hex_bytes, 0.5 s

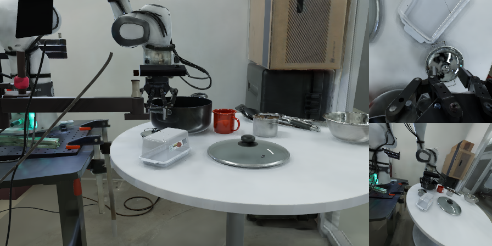R -92 246 1058, -3 100 0, -99 -3 -17, 41. Camera 346, 0 25 97, 100 0 0

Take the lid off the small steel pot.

7B788B80B7F88077FC80D
